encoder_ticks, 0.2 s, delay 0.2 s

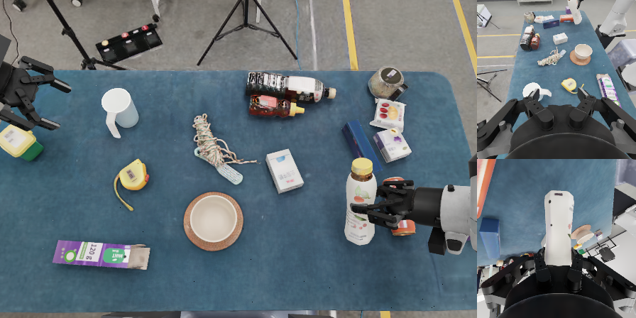R joints -16 -11 -15 -160 56 120 20, 345 -274 160, 24 73 -64, -74 57 37, 51. L joints 4 13 29 -112 -38 96 93, 494 395 247, -2 -64 -77, -100 2 1, 84. Camera 160 0 844, 36 1 -93, 5 -100 1
1870,1923,1878,230,2681,3415,2274,51,2097,2199,2372,771,1615,3136,3107,84

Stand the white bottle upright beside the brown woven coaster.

1919,2005,1870,230,2792,3279,1990,11,2097,2199,2372,771,1615,3136,3107,85
